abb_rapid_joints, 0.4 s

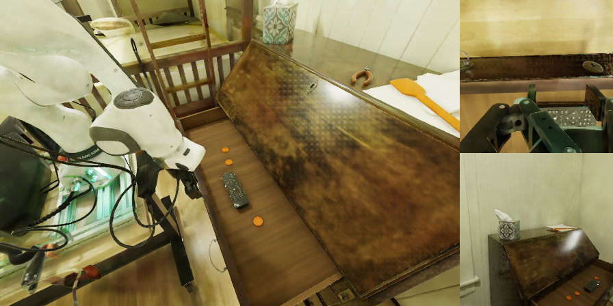R joints -100 12 46 -162 -23 176 -27, 270 -267 36, 13 -1 -99, 10 100 0, 56. Camera 261 -635 536, 25 65 -72, 89 -44 -9
MoveAbsJ [-100.4,12.4,45.6,-162.1,-23.0,175.9,-26.6], vmax, fine, tool0;
g_MoveTo 56.4;

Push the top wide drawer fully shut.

MoveAbsJ [-95.1,18.5,31.3,-156.2,-34.3,174.3,-26.4], vmax, fine, tool0;
g_MoveTo 56.3;
